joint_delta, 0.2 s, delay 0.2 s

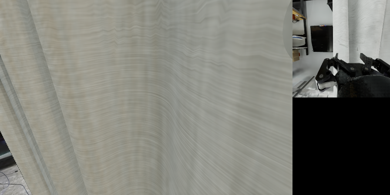R joints 55 -80 -55 -115 -55 142 -8, 494 -354 717, 97 7 -22, -7 100 0, 88. Camera 404 704 728, -42 -83 -38, -89 45 0

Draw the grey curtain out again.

R500492501497501500497500
